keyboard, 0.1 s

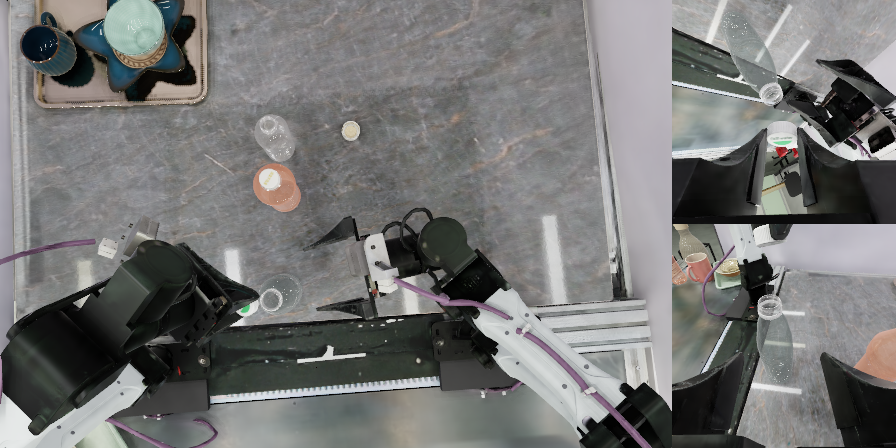R -29 725 -31, -97 6 -24, -24 2 97, 85. L -130 643 -59, 37 90 21, 62 -41 67, 30. Camera 931, -1 100 6, 100 1 0

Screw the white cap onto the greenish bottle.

R> f4 s1 l1 L> a1 f1 s1 k1 j1 x30
